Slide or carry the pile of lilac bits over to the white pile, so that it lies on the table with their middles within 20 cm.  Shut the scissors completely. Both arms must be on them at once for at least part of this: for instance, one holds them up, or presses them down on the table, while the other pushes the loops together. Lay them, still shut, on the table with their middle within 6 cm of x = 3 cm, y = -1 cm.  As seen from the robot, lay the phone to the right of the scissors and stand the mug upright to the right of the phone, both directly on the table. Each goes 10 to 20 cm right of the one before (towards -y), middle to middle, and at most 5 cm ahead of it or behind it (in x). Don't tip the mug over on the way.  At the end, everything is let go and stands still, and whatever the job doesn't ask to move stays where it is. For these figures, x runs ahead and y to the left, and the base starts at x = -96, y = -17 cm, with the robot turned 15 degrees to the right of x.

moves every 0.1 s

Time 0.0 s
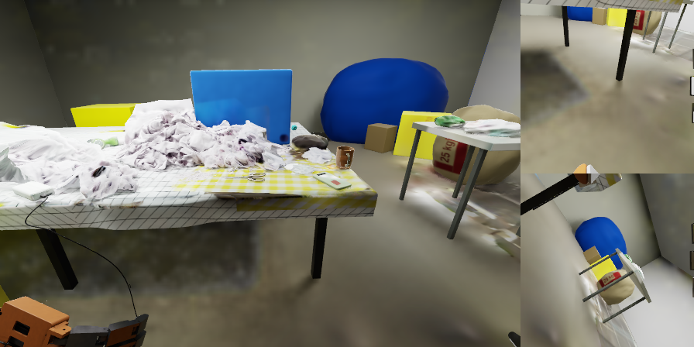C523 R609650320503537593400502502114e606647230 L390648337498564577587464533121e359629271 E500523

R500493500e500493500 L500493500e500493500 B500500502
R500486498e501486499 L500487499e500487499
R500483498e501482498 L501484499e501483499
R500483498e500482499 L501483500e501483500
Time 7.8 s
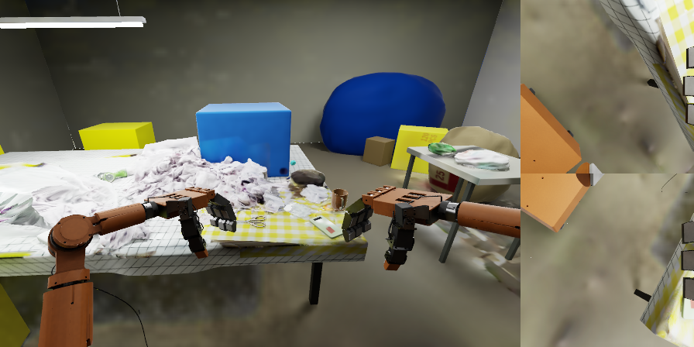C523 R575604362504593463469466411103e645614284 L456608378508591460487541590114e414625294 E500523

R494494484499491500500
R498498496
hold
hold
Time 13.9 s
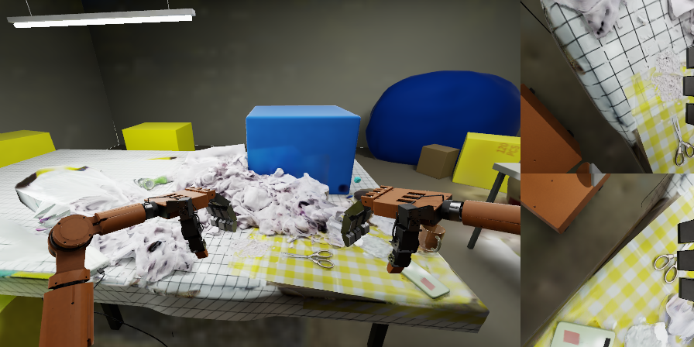C523 R577603360505593463474465410101e649613285 L459608378508591460487540591115e418624294 E500523

B517511506
B517511506
B517511506
B517511506
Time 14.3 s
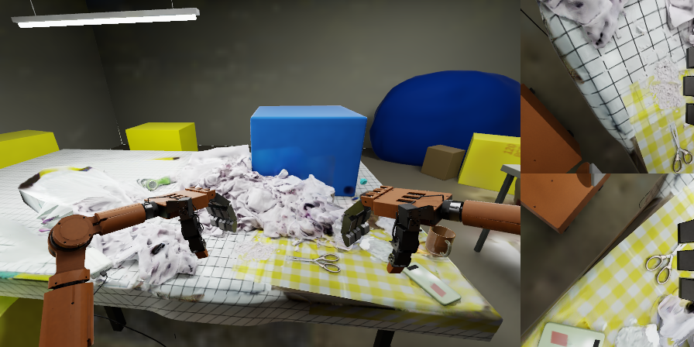C523 R578604363505593462473465410101e650615288 L461609381508591460487540591115e419626297 E500523

B517510506
B517510506
B517510505
B517511505
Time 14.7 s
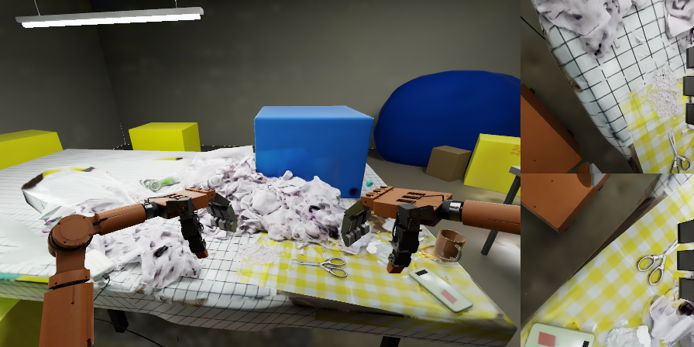C522 R575601362505593463474465410101e647612288 L458606380508591460487540590115e416623296 E500523

B517511506
B517511506
B517511506
B517511506
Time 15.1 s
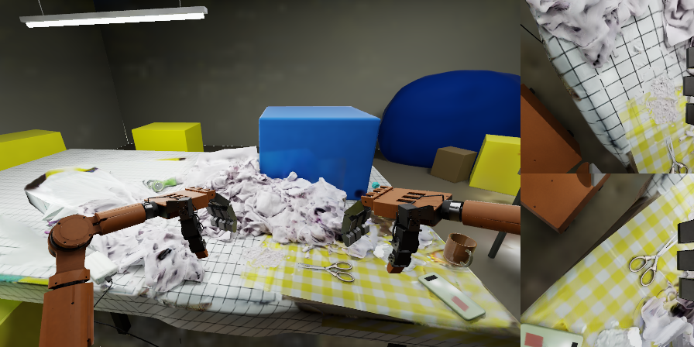C522 R575600360505593462472465410101e646610284 L458605380508591460488540591115e415621296 E500523

B517511506
B517511506
B517511506
B517510505
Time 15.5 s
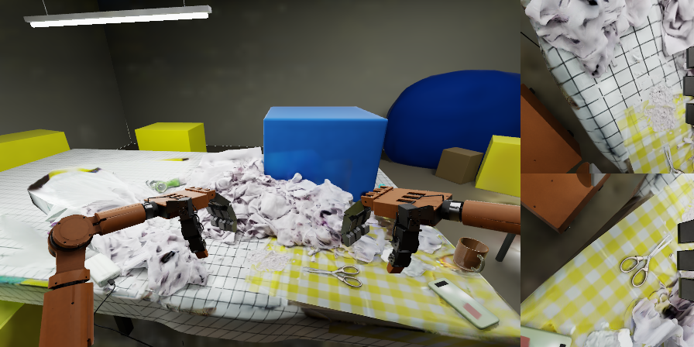C523 R576603358505593462473465410101e647613283 L459608377508591460488540591115e416624293 E500523

B517510505
B517510506
B517511506
B517511506
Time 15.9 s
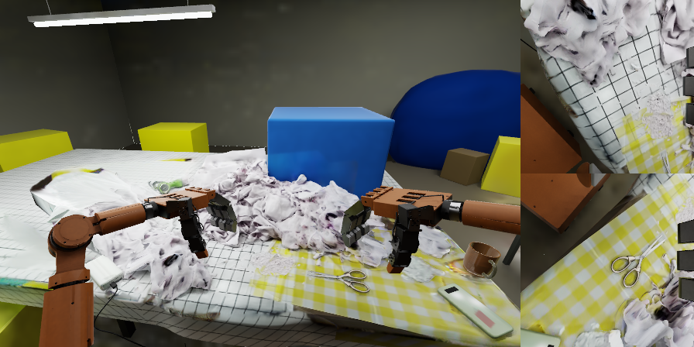C523 R577604361506593463475465410101e651615287 L460609377509591460486540590115e420626292 E500523

B517511506
B513508504
B508506503
B504503502
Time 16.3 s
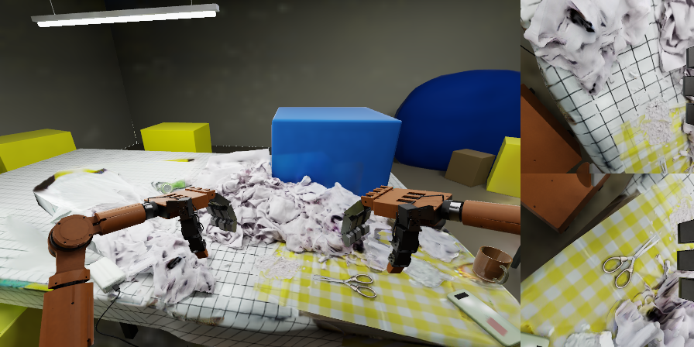C523 R573601355505593463474465410101e645612281 L456606373508591460487540591115e414623289 E499524

hold
hold
E355602
E355602
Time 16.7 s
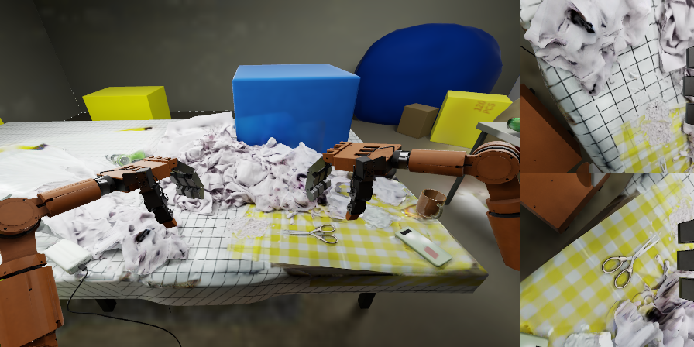C531 R554596373511593464488465407101e637607311 L435601373514591462473540587115e407618284 E488533

E401556
E471512
hold
hold
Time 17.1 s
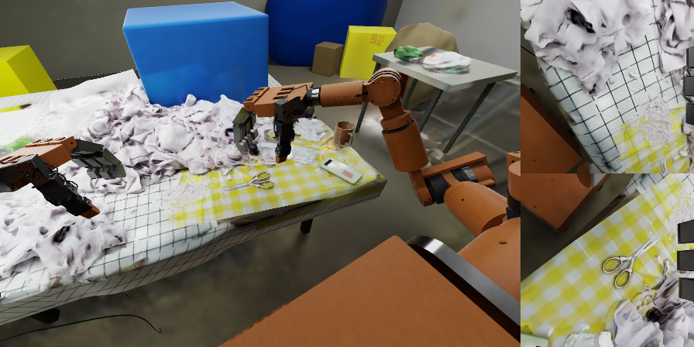C542 R508597382523593470520465409101e607608352 L397602341527591469445540573115e401619247 E471543

R481510499500496500500
R463521498500492500500
R456524496499492500500
R455523496499492501500
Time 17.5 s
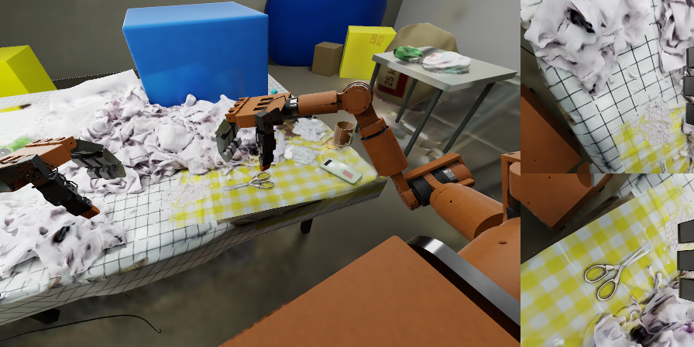C542 R494605382526593473529465411101e597611351 L397602341527591469445540573115e401619247 E471543

R455523496499492501500e461511494
R454523495499492500500e459509493
R454523495499491500500
R456523496500492500500
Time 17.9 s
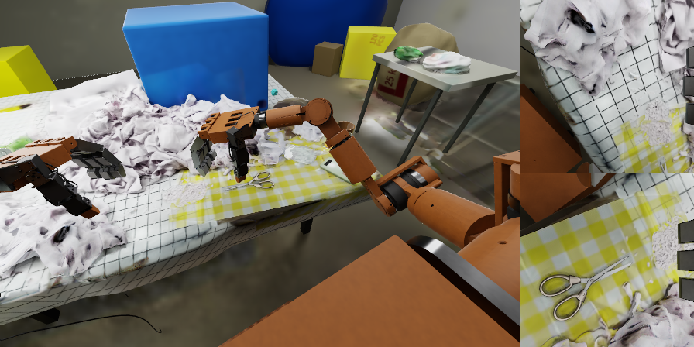C542 R475616381530592476540465415101e581614349 L397602341527591469445540573115e401619247 E471543

R457523495499493500500
R459523494499493501500
R463524493499494501500e465503487
R466524492499495500500e467502486
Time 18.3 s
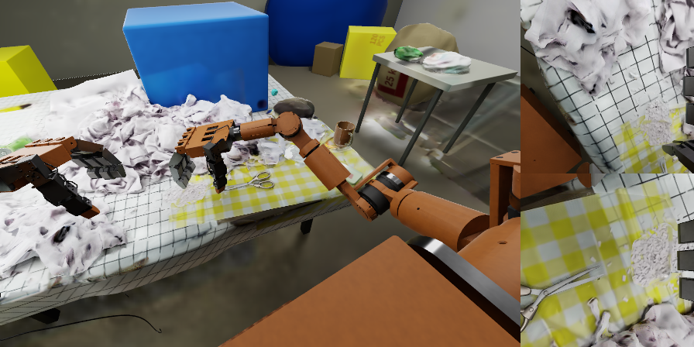C542 R459626379531593479548465419101e568615346 L397602341527591469445540573115e401619247 E471543

R472524490500497500500
R478524490
R489514494
R497503498
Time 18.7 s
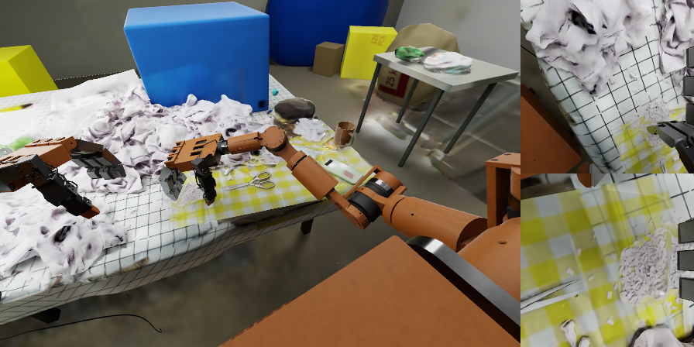C542 R451635375532592479549465421101e562616342 L397602341527591469445540573115e401619247 E471543

hold
hold
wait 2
R498504500500499500491
R495507501500499500491
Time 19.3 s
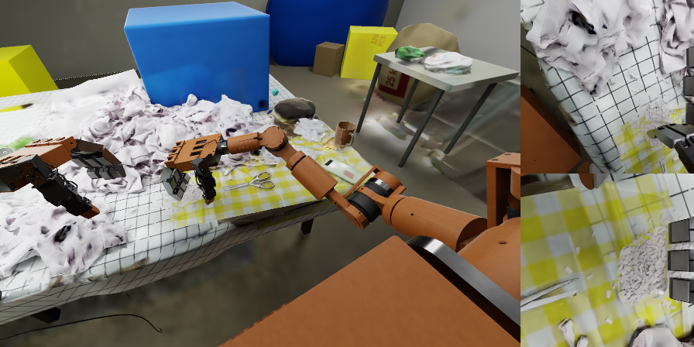C542 R451635376532592480550465421090e562616342 L397602341527591469445540573115e401619247 E471543

R494508501500500500496
R493507501500500500495
R496504501
hold
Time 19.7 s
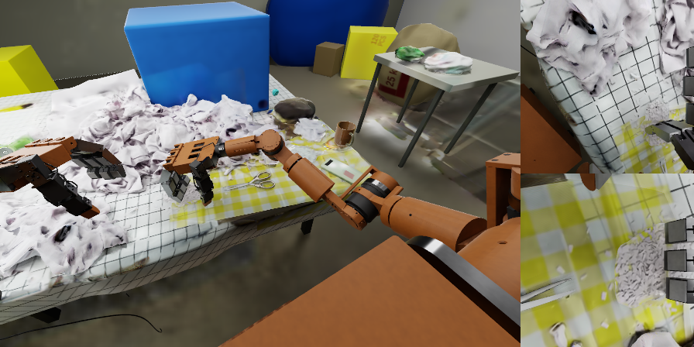C542 R449638377532592479550465421086e560616341 L397602341527591469445540573115e401619247 E471543

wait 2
R500500500
R500502500
R500502499
R500502500
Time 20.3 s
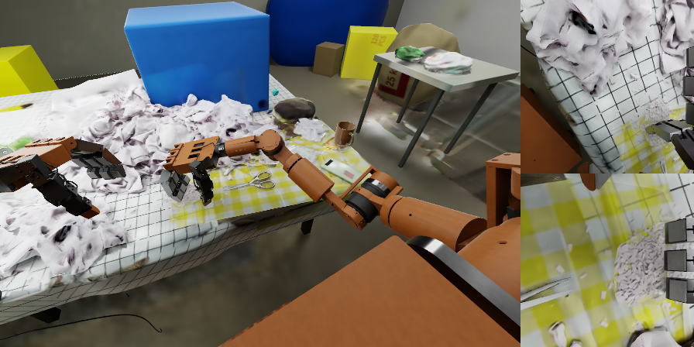C542 R449638377532593480550465421086e560616341 L397602341527591469445540573115e401619247 E471543

hold
R500501500
R500502499
R500502500
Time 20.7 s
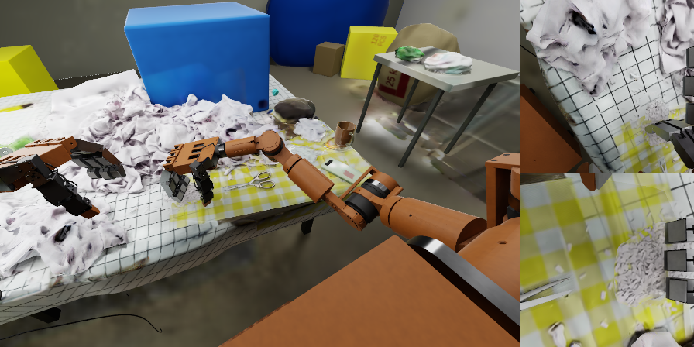C542 R449639377532593480550465420086e560616341 L397602341527591469445540573115e401619247 E471543

R500502500e496502494
R500502500e495502494
R500503499
R500503499
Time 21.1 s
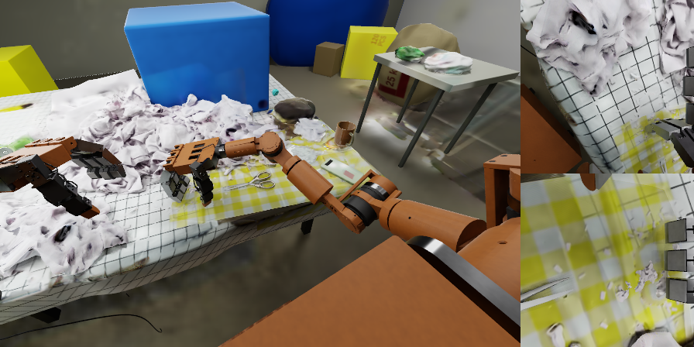C542 R448640377531593480550466420086e559617339 L397602341527591469445540573115e401619247 E471543

R500502500
R500500500
hold
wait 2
R508501494
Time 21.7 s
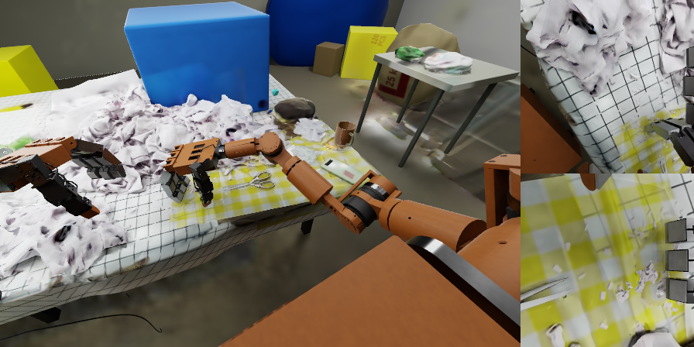C542 R449640377531593480550466420086e560618338 L397602341527591469445540573115e401619247 E471543

R515502487
R521502482
R525501480
R530501480
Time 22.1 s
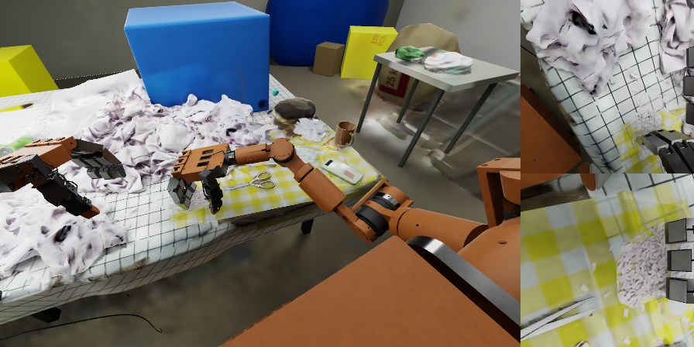C542 R458640369531593480550466420086e568624335 L397602341527591469445540573115e401619247 E471543

R533501480
R535501484
R537501489
R538501494
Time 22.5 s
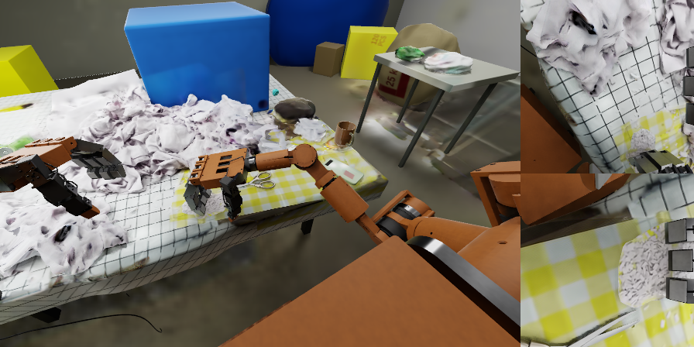C542 R471640363531593481550467420086e580629331 L397602341527591469445540573115e401619247 E471543

R539501497e528507489
R540501500e528505489
R540500502
R540500502
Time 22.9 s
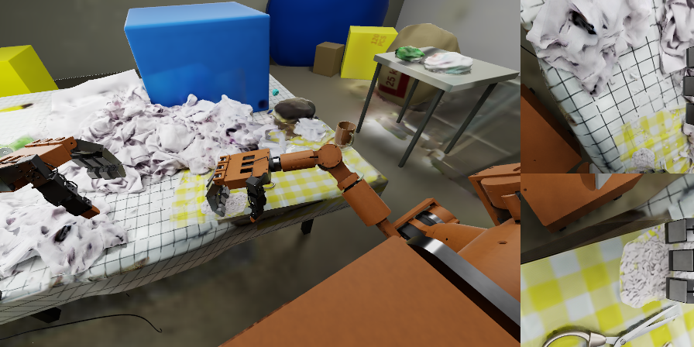C542 R489640363531593480550466420086e594631327 L397602341527591469445540573115e401619247 E471543

R540500502
R541500502
R540500503
R540500504
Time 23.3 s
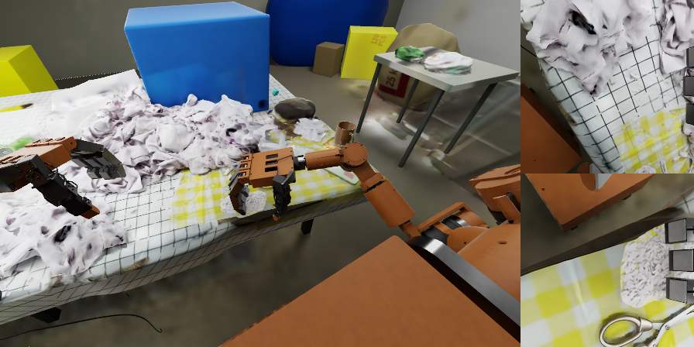C542 R507640364531593480550466420086e607630324 L397602341527591469445540573115e401619247 E471543

R540500505
R540500506
R539500506e519496490
R539500508e517496490
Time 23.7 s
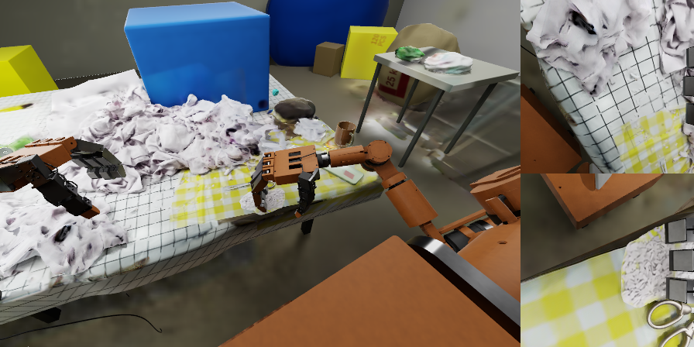C542 R523641367531593480550466420086e617628320 L397602341527591469445540573115e401619247 E471543

R539500509
R538500511
R536500513
R533499517
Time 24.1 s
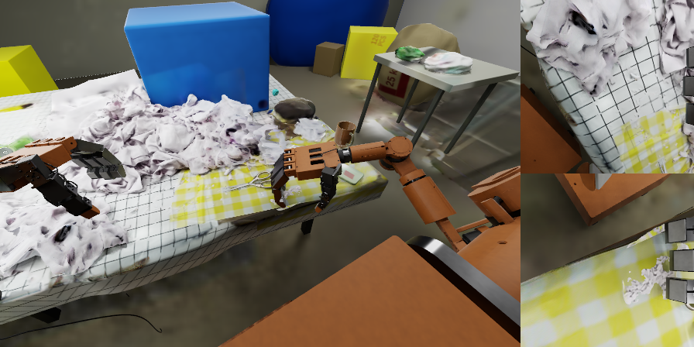C542 R539641372531593480550466420086e624625320 L397602341527591469445540573115e401619247 E471543

R531499521
R527499526e497495512
R524499529e492495517
R519499531
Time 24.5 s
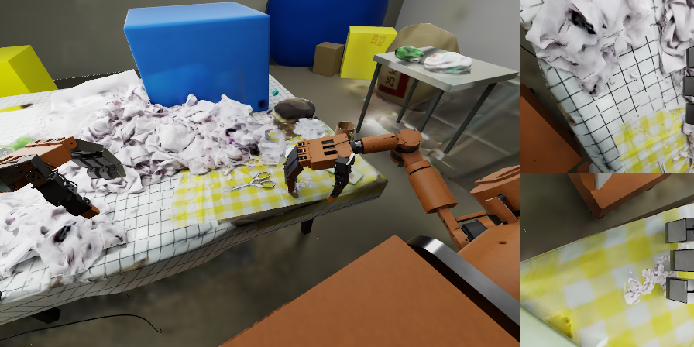C542 R551641383531593480550466420086e624622325 L397602341527591469445540573115e401619247 E471543

R515498531
R511498528
R508498525
R504498514
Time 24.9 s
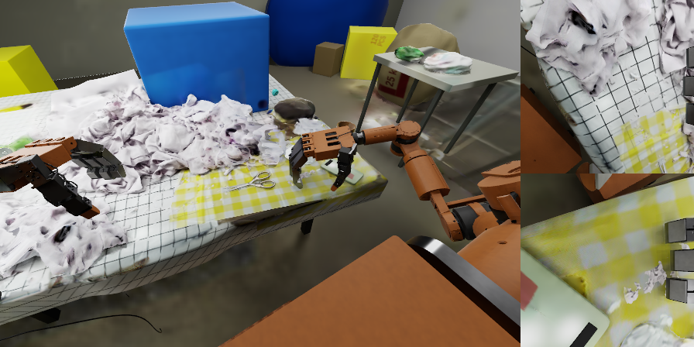C542 R555641394531593480550466420086e621619333 L397602341527591469445540573115e401619247 E471543

R501498503
hold
hold
R496490500501501500500 L522510509501506502500
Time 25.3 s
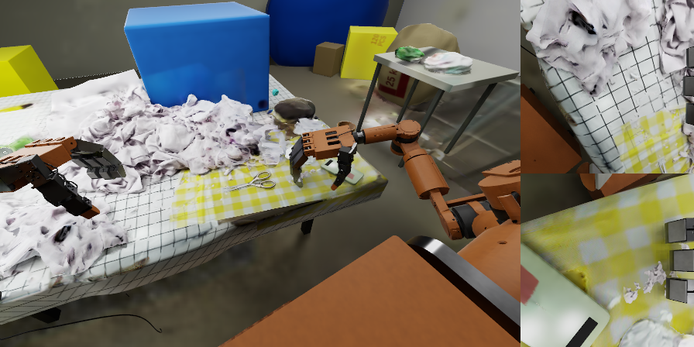C542 R555641394532593480550466420086e621618333 L398603342525592470445539574115e402619247 E471543

R492480500502502499500 L544520518502513504500
R487482501505506498500 L553522521502515503500
R482487504507509498500 L552522522503514502500
R477492505508511498500 L552522521503514502496e502499499
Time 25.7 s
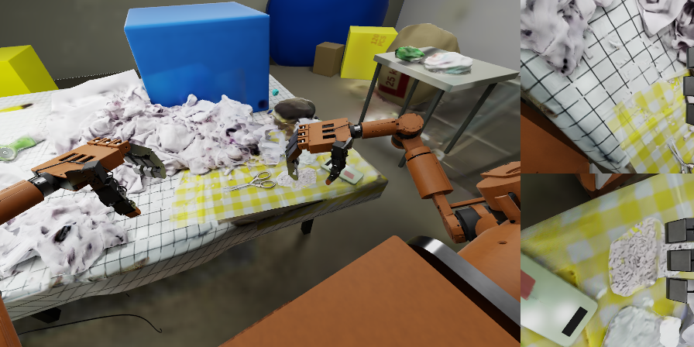C542 R549634396532593484540471413086e622619331 L419613350514594469460534585112e409619247 E471543

R475496505509512497500 L552522521502514503500e497496502
R473498505511513496505 L551521521503514504500
R473499506511514496505 L552522521502515503500
R473499506511514497500e486513488 L551520521502514502500
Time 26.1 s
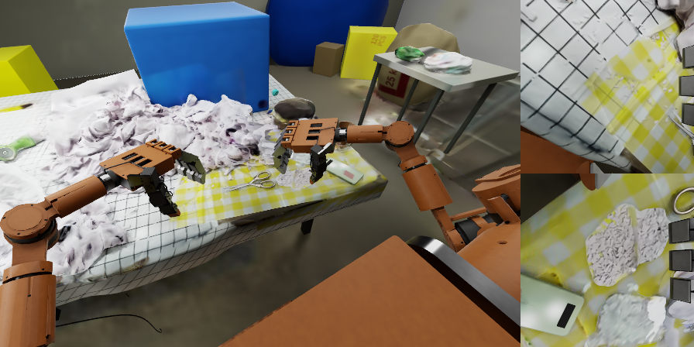C542 R539633397534593490523481404090e621623326 L438623358503595470475530592110e411616249 E471543

R473499507511514496500e481514490 L548519519502512502500e502483515
R472499506511514496500 L542519517502510501500e499483514
R473498507512513496500 L538519516501509501500
R473498507511513496505 L529520513501505501500
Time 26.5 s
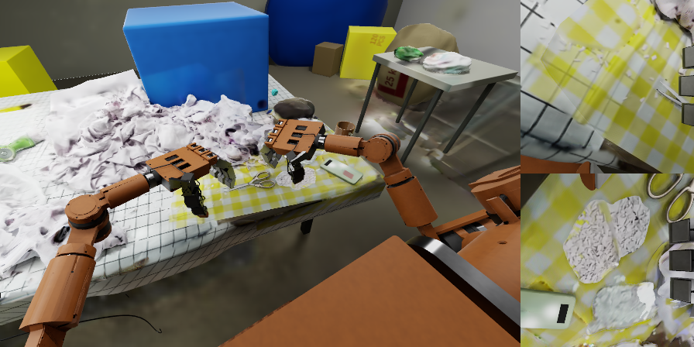C542 R526633400539592497499498400093e610630321 L458634366494596473491526596110e413609256 E471543

R472499507511514496505 L522520511
R472498506511513497500 L512510506e497493504
R474499505510513497500 L504501501e488497502
R473500501508511497500
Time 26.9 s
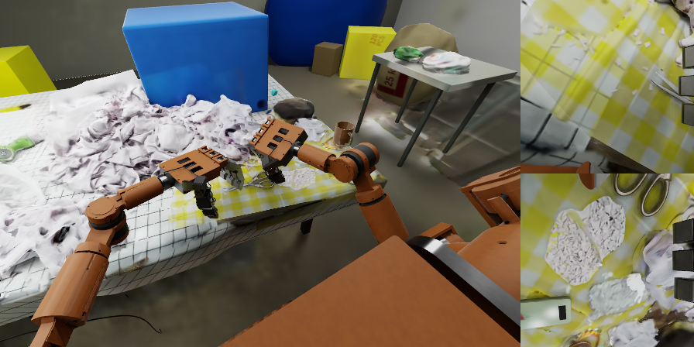C542 R514634402544590503480513403095e591636314 L463638368494596474491526596110e414607257 E471543

R473502499507509497500
R476505495504506498500e472503484
R476507490502503500500e480501487 Le491497501
R487503495 Le491497501
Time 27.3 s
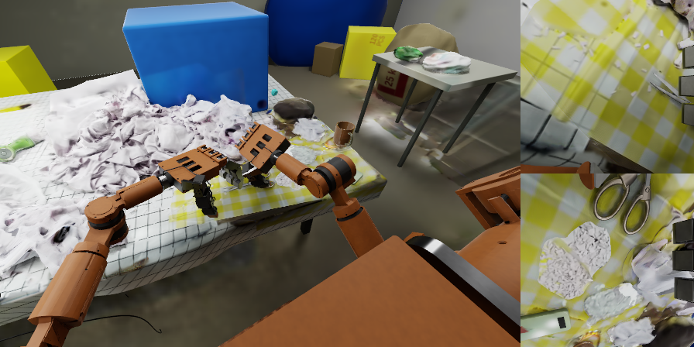C542 R504635400546589505474519405095e579638307 L462637369494596474491526596110e412607257 E471543

R496500499
hold
hold
hold
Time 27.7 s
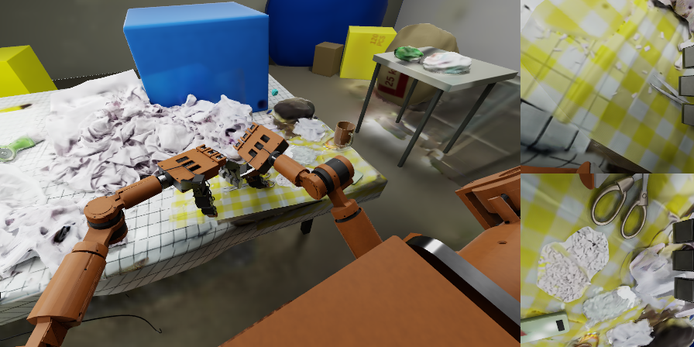C542 R503636399545589505473518405095e578638307 L462637369495596474491526596110e412607257 E471543

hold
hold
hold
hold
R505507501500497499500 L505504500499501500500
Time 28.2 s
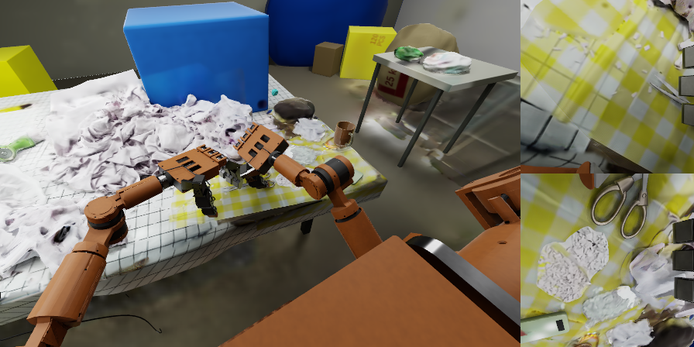C542 R503635399545589505473518405095e578638307 L462637369495596474491526596110e411607257 E471543

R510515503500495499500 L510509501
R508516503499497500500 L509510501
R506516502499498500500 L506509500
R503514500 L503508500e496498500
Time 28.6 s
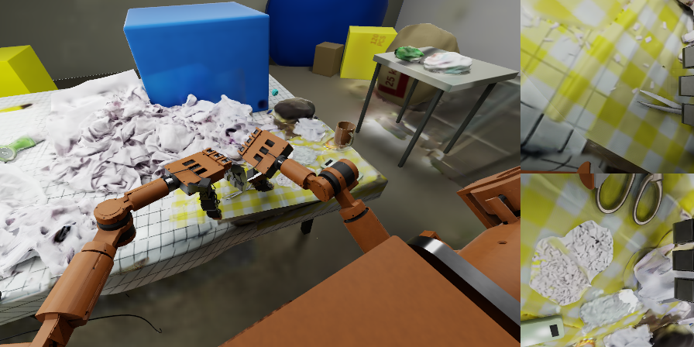C542 R507641402545589508478519404095e587638308 L466641369494596473492526596110e413606258 E471543

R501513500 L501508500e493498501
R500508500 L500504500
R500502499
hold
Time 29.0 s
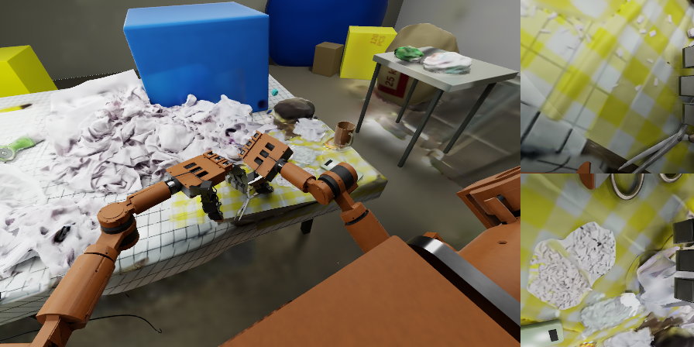C542 R507644402546589508479520404095e589639307 L466644369495596473492527596110e412606258 E471543

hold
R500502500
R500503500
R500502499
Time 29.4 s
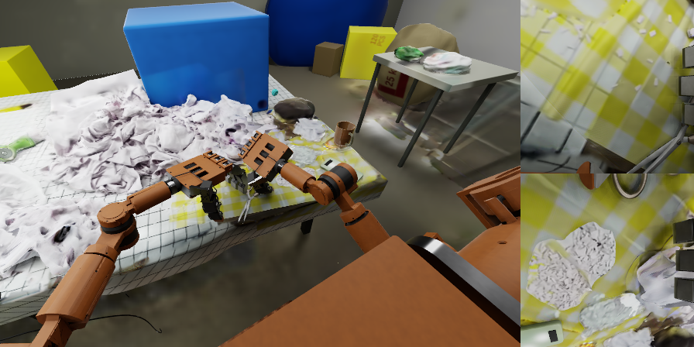C542 R507644402546589508479520404095e589639307 L466643369495596473492527596110e412606258 E471543

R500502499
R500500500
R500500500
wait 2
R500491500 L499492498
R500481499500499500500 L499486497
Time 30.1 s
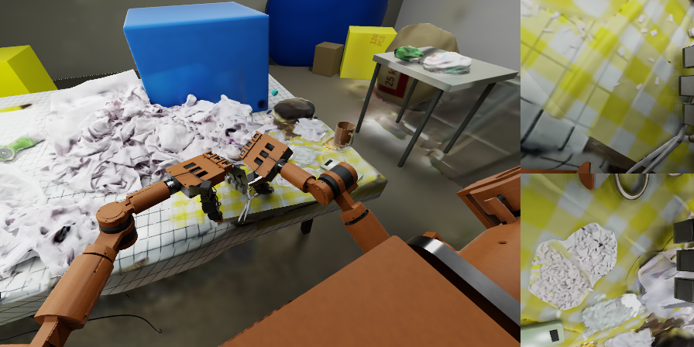C542 R507644401546588507479519404095e589638308 L466642368495596472492527596110e411606257 E471543

R499482499500495500500 L500488494500499500500
R498486499499493500500 L502490491500498499500
R498490498498491499500 L503492488501497500500
R498492498498489499500e526487530 L505495485500497501500e482514485
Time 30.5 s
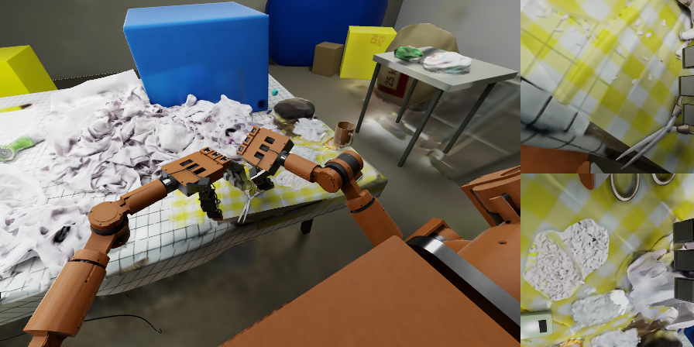C542 R506638400545589511490517402095e595635317 L467637364497596472489527595110e408611253 E471543

R498494499498487500500e530484531 L505498483500496501500e480513485
R498495499498486499500 L506497483501495500500
R498495498498487499500 L506501483501496501500
R497495497497487500500 L506498483501496500500
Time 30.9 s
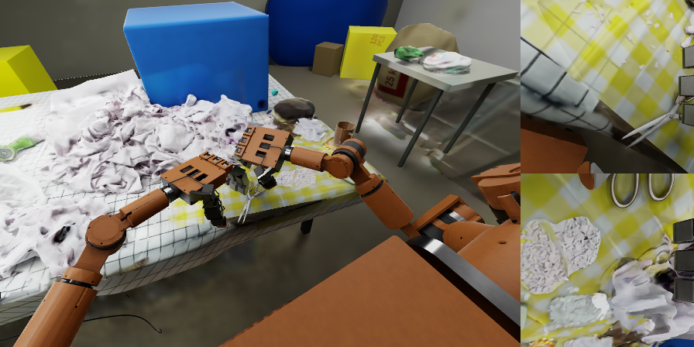C542 R505636399544588517510514401095e606628328 L470636357498596473483527595110e402616247 E471543

R497496498497487500500 L508499483500496500500
R497496498498487500500 L508500485500496501500
R496496497498486501500 L508500487501496501500e501509489
R497498497498486502500e516484514 L509501488501496501500e506510488
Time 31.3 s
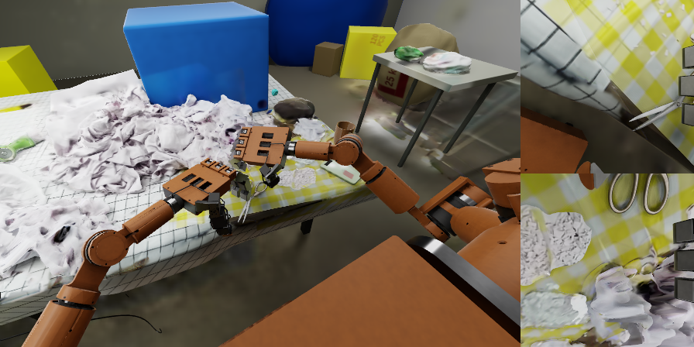C542 R503635399539589524531512406095e612622336 L474636351500596472477527593109e402621241 E471543

R497499496498487503500e512488509 L510501488500496501500
R497499497498487503500 L510502489500496501500
R496500497498487504500 L512501489500497500500
R496500496498487504500 L512501488500497500500
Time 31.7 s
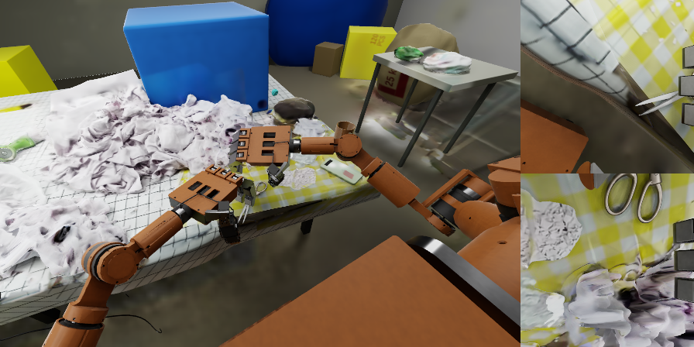C542 R503635398531590530548513413095e614619338 L479637345501596472472527592109e410626236 E471543

R496500495498487503500 L512501489500497500500e536511481
R496501496498486503500 L512501489500496500500e540510480
R497501496498486504500 L514500487500496499500
R497499496498487504500 L513501488500497500500
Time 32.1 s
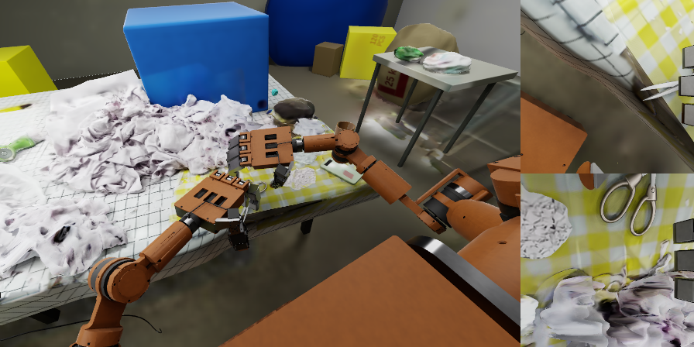C542 R501637397520592533564513424095e610620340 L484637341502596473467526591109e422630229 E471543

R497499497499492502500 L507501494
L502500499e509500496
Le507500498
hold
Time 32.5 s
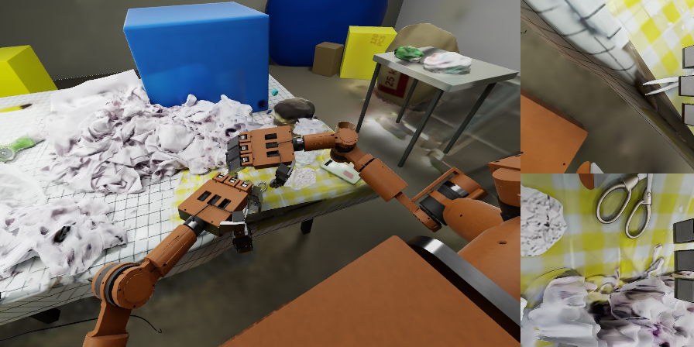C542 R501636396517592534567514427095e608619341 L485638339501596473466526591109e426630226 E471543

hold
hold
R499507502 L502505499
R498514504 L504511499499499500500
R498515502 L503510500
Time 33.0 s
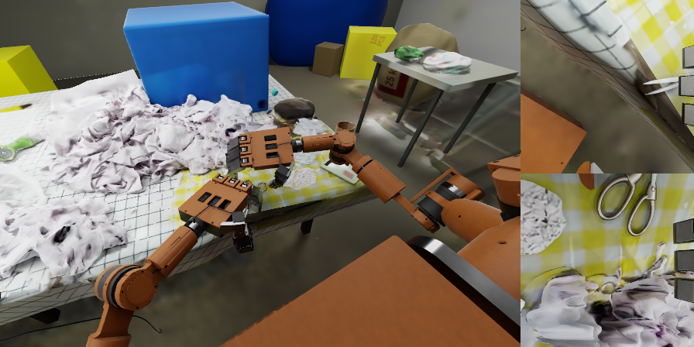C542 R500639398517592535567515427095e607620340 L486639340503596473465527590109e426631226 E471543

R498514501499499500500 L501510500
R499512500 L500508500
R500511499 L500506500
R500506499 L500503500
